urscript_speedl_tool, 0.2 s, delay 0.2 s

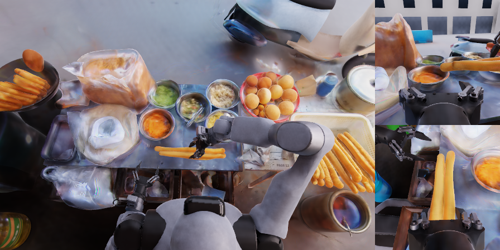R 13 1071 360, -50 87 -6, -4 5 100, 59. L -193 1086 303, 19 24 95, 98 0 -20, 90. Camera 1264, 0 90 44, 100 0 0

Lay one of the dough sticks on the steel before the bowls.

speedl(in_tool([-0.055, 0.004, 0.099, 0.01, 0.00, 0.01]), a=5) # right
rq_move(98) # right
speedl(in_tool([0.000, 0.000, 0.000, 0.00, 0.00, 0.00]), a=5) # left
rq_move(0) # left
